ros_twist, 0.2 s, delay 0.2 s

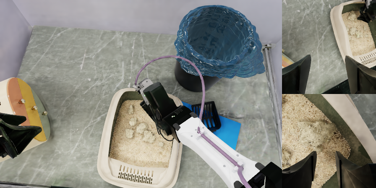R 356 -58 50, 46 21 -86, 67 -72 18, 35. L 227 281 308, 73 -47 -50, -38 -88 27, 59. Camera 156 -5 770, 34 3 -94, 8 -100 0

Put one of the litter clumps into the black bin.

right_twist: {linear: {x: 0.001, y: -0.002, z: 0.002}, angular: {x: 0.00, y: -0.02, z: 0.00}}
right_gripper: {position: 0.036}
left_twist: {linear: {x: 0.000, y: 0.000, z: 0.000}, angular: {x: 0.00, y: 0.00, z: 0.00}}
left_gripper: {position: 0.060}
